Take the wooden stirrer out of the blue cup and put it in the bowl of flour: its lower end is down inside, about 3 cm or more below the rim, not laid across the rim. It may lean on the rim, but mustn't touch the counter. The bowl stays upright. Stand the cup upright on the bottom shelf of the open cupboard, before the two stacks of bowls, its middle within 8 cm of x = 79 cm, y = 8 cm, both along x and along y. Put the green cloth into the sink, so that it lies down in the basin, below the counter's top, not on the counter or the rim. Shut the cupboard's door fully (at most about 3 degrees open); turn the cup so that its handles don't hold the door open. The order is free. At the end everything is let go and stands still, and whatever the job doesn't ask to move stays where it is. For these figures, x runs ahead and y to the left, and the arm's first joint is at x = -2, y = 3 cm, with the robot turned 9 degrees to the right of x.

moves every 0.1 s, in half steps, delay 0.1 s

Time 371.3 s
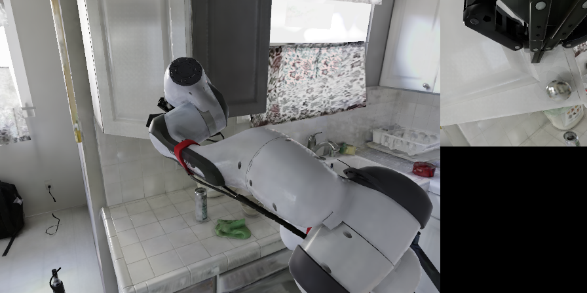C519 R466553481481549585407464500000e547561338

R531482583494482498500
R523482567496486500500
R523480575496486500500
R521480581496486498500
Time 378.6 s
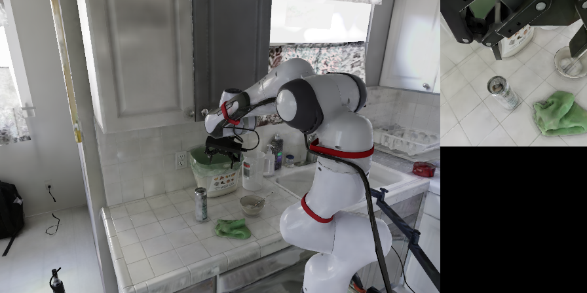C519 R502624536487596524404482521089e557527416

R544580512486516497500
R534562511490512500500
R534564513488512500500
R535566515488512500500
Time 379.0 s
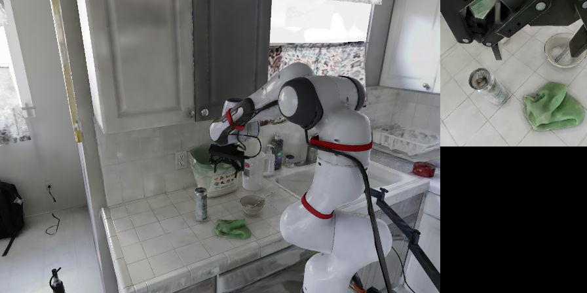C519 R507635536490598517405486527089e561529424

R539574518486514499500
R533558515488512502500
R535564517486514501500
R537568517486514499500
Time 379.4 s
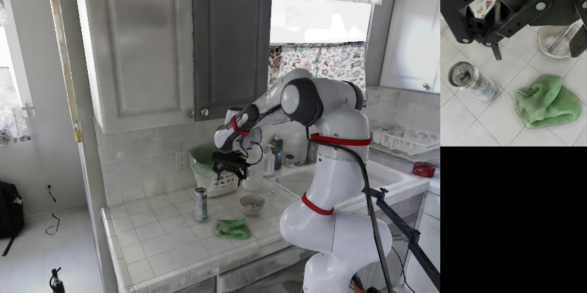C519 R510646537491599510406488532089e564532433

R543576518484514497500e512530563
R534560513486512499500e504524548
R532562511486512497500
R532564511484512497500
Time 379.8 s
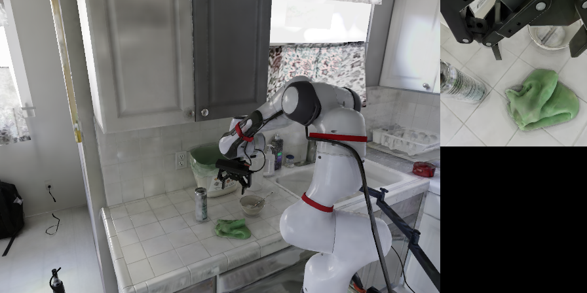C519 R515657539491600504408490538089e567536442

R536568511482514495500
R534556511486512495500
R530552513488510498500
R528544511488510498500
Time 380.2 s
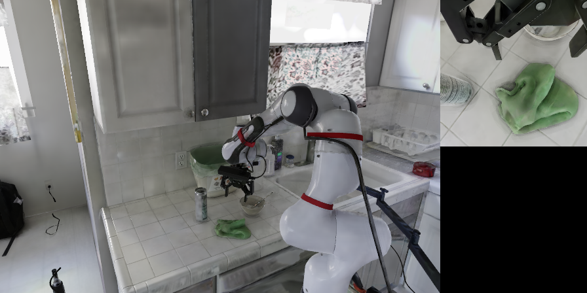C519 R519668540492600496410494543089e569541450

R526536509490510496500
R524528509490508496500
R520522507492506496500
R520514507494506496500
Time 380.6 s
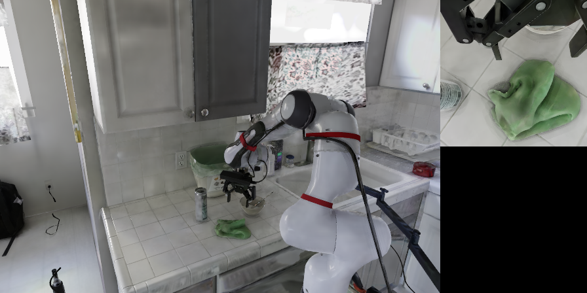C519 R521675540491599492411496545089e570545455

R520512507494506496500
R520510505496506496500
R520508505496506496500
R520508505496506494500
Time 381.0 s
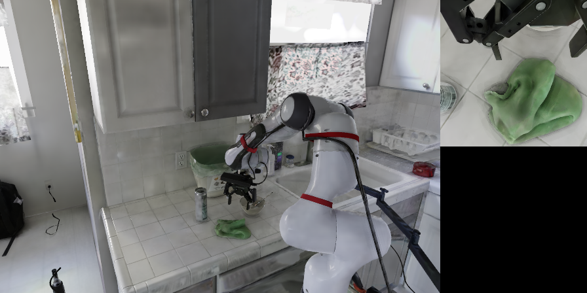C519 R522678541491599489412497547089e571547458

R518504505496506494500
R516498503498504496500
R514494503
R514490503
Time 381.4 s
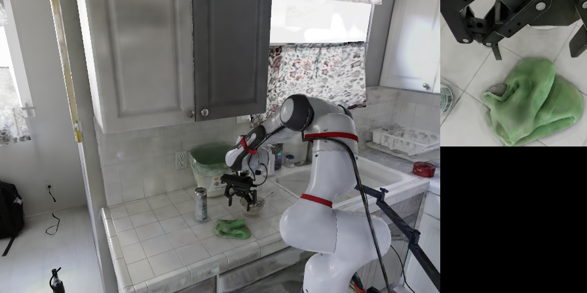C519 R523680541491599488412498548089e571549459

R514490503
R514490503
R512490500
R508490498
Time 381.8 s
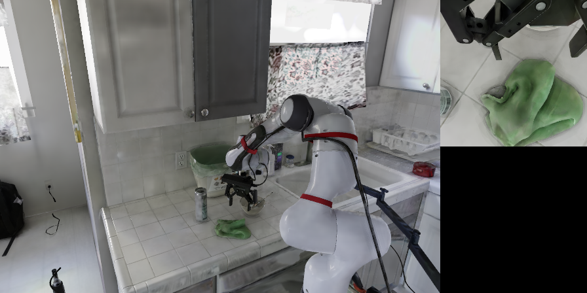C519 R524680542492599488412499548089e571549459

R506490496
R504492494
R502492494
R500494494
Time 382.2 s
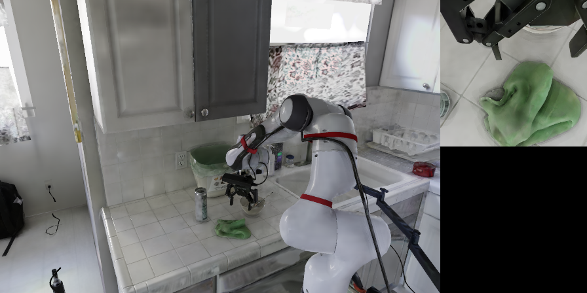C519 R524680542493599488412500548089e570549459

R500498494
R500500494
R500502494
R500502494
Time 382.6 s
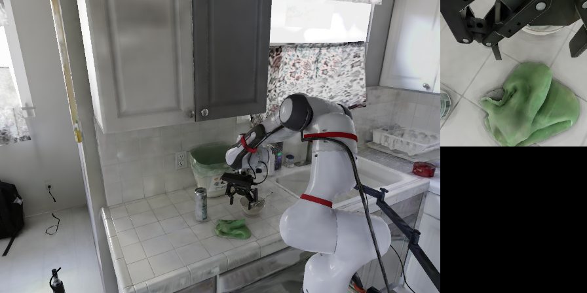C519 R524679542493599488413500549089e570548458

hold
hold
hold
hold
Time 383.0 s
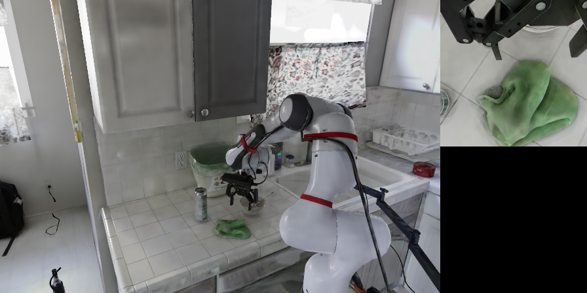C519 R525679541493599487413500549089e570548458

hold
R498530498
R496558494
R494574492
R490584496
R488578502
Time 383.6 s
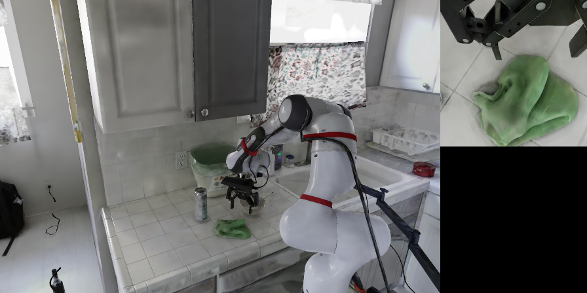C519 R525684539493599487413500549089e570549459

R490570506
R490560510
R492554510
R492540512502500498460
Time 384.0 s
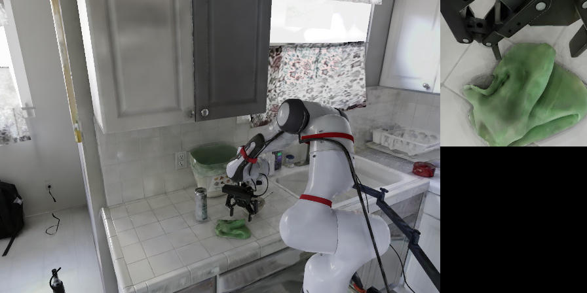C519 R524692537493599487413500549089e569552462

R491530514502500498460
R491522516504500498460
R491518518504500500460
R493518518504500500460
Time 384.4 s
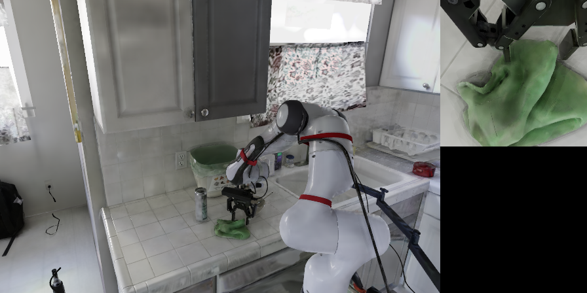C519 R524694537493599487413500549064e569553463

R495520514502500498460
R496522510500500498460
R496522508500500500460
R496520508500500500460
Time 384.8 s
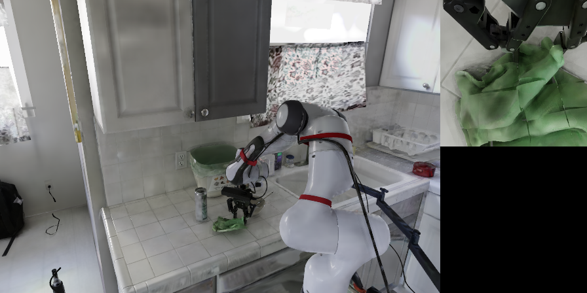C519 R524694538494599488413500549047e569553463

R496520506500500502460
R496520506
R496520506
R496520506
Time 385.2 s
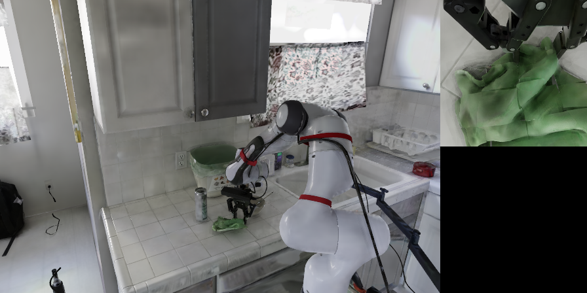C519 R524694538494599488413500549047e569553463

R496520506
R496492506
R496464506
R496424506
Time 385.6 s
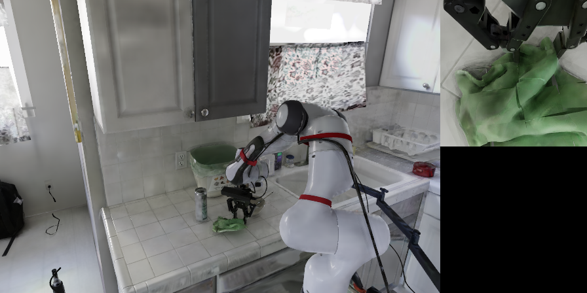C519 R524693538494599488413500549046e569553463

R496388500498500502460
R498362492496500502460
R502348490496500502460
R504342488496498502461e489432420
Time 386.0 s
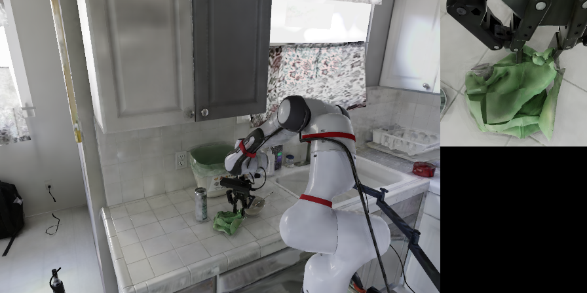C519 R523681540493599490413500550040e569548458

R505344486e487438419
R503388484496496502490
R501432484496494502490
R499470484496494502490
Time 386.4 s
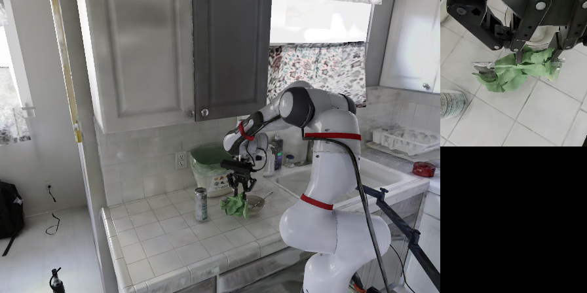C519 R524661541494599490414500551039e567540449

R497492484494496502490
R497496484494496504490
R497496486494496504490
R496494490496496504463
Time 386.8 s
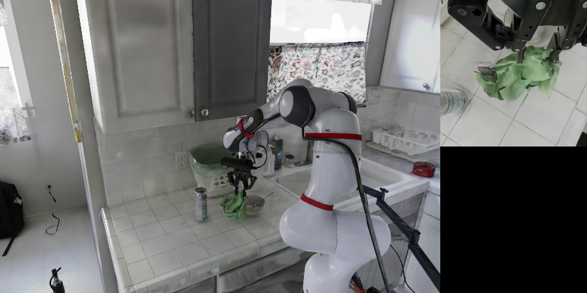C519 R524659540494599489413500550037e567539447

R498494494498498502463
R498494498500498500463
R500494500
R502494500
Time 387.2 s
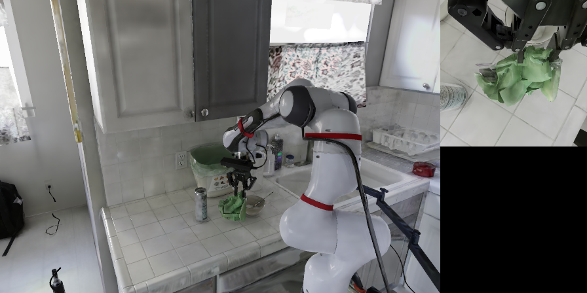C519 R523659539493599488413500549037e567539447

R506494500
R506496502
R504498500
hold
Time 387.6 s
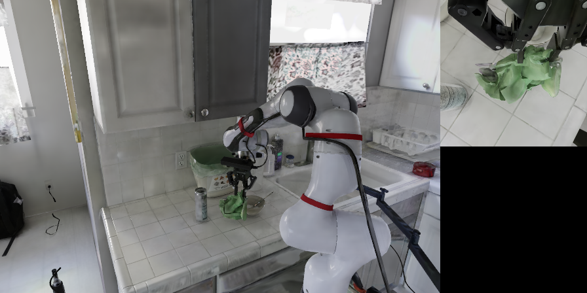C519 R523659539493599488413500549037e567539447

hold
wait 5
R526478509504504496490
R549456520508510492490
R585428535515514487490
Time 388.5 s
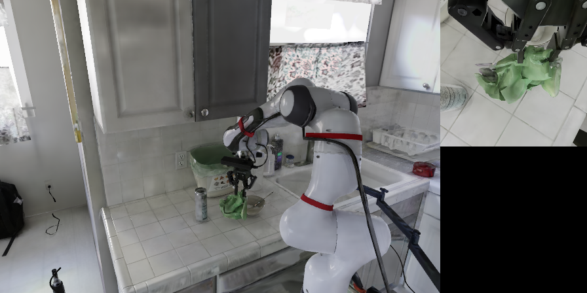C519 R524658539493599489413500549037e567538446

R608410546519520483490
R608418546519520483490
R598430544517520483490
R586446541515518485490
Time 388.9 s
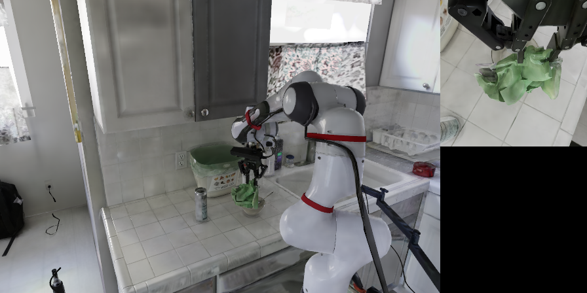C519 R539646546499600497417501555036e568535440

R561466532510514488490
R559474538510514488490
R564476547512514488490
R574474557514516489490
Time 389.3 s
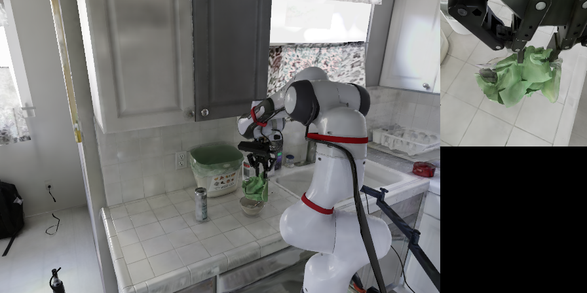C519 R549640550506600503420503560036e569533437

R562478550512514492490
R564484557512514492490
R566490563514514491490
R571492571516514489490
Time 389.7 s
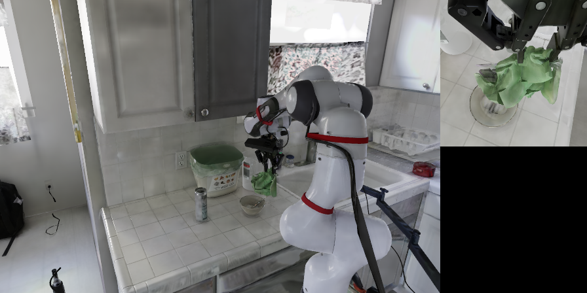C519 R560636554512599507424504565036e570533437

R555500566514512493490
R555508572514512495490
R559516578516512495490
R569518587516514493490
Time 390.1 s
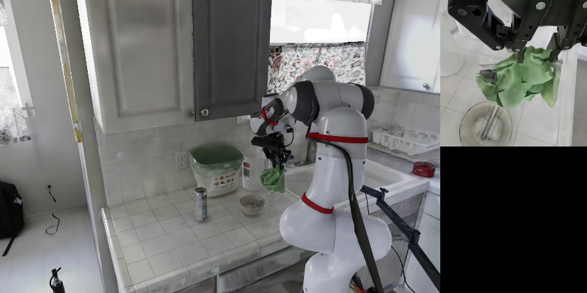C519 R570634560518598511428505569036e571534438

R555520578514512495490
R557522580514512495490
R559524584516512493490
R567524589516512493490
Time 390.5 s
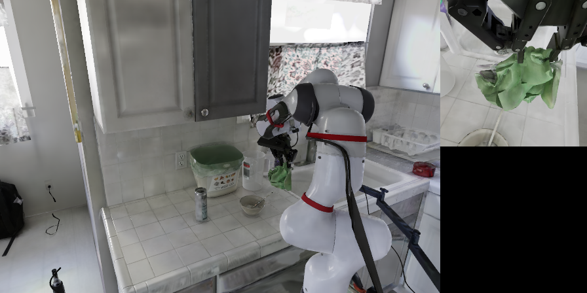C519 R580635567523596515432504573036e574536442

R553524578514510495490
R553528580512510494490e504540558
R555532584514510493490e503546564
R562534591514510491490
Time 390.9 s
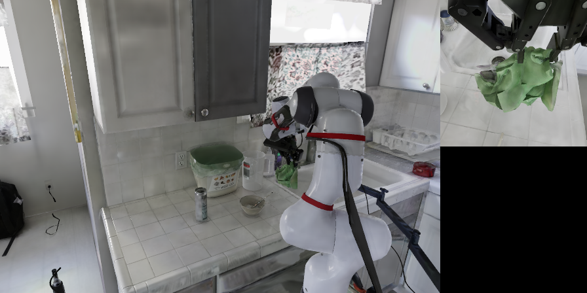C519 R590636574527594519436503577036e576539447

R545532582512508492490
R547538584510508492490
R549542588510510490490
R556548594512510488490
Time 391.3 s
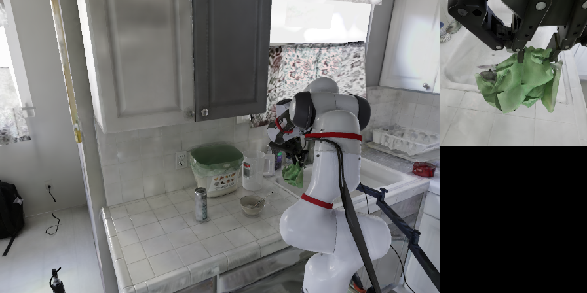C519 R600639581532593520440503580036e577544453

R543544584510508490490
R545550586510508492490
R547552588508508490490
R552556594508510490490
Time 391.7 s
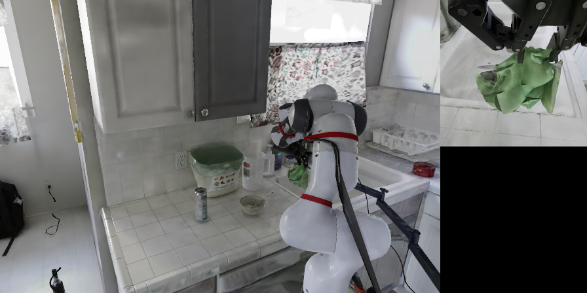C519 R608644588536591521444503583036e579550460

R541552582508508490490
R543558582506508490490
R545562582506510488490
R551564584506510488490
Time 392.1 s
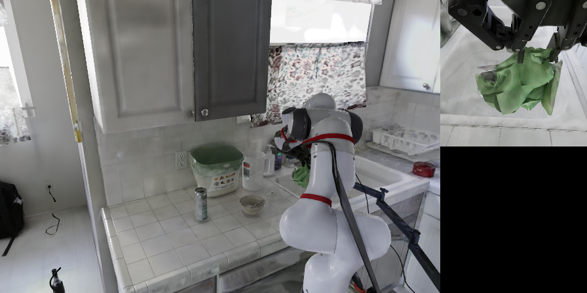C519 R616649596540589522448502585036e581559467

R539558574504508488490
R533570565504506490490
R528582557502506490490
R528594553502506488490
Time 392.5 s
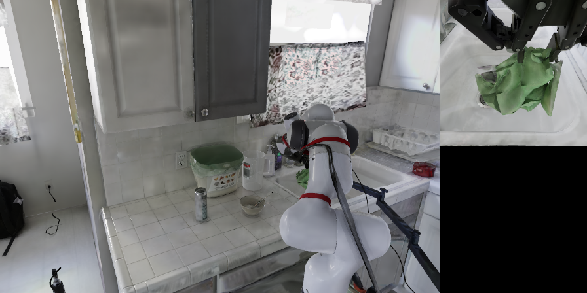C519 R623657603542588521451503587036e582570473

R520580547502504490490
R510588538504504490490
R505592530504502492490
R503602526504500492490
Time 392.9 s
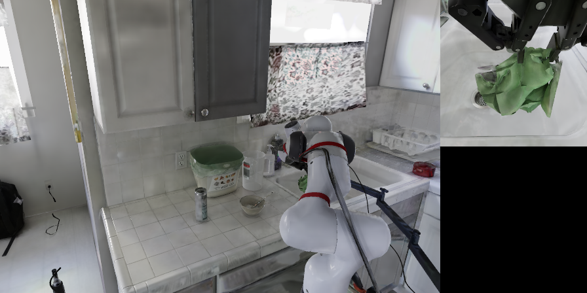C519 R627668606544587520453504588036e583581478

R499586526506498492490
R501590528506498492490
R501594526506498492490
R501604526508498492490
